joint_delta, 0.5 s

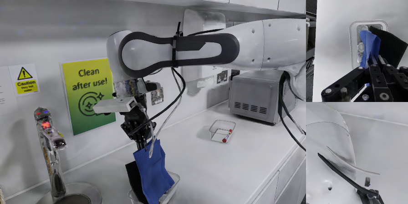R joints 13 35 23 -61 -7 83 107, 584 322 189, -22 -3 -97, 94 26 -22, 6. Camera 120 637 516, 75 -58 -30, -62 -78 -4

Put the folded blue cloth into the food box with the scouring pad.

R504517502532506476489495
